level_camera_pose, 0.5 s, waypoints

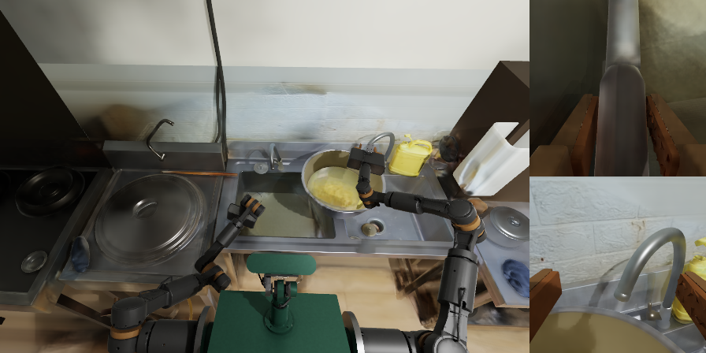R 452 823 850, 34 18 92, 94 1 -34, 55. L -133 1195 676, -18 98 12, 93 21 -31, 22. Camera 1381, 0 77 64, 100 1 0
R613706462534518592594501466055 L467799419482598512593521469022

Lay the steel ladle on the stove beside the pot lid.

R613706462534518592594501466054 L463772407489595530591521466000
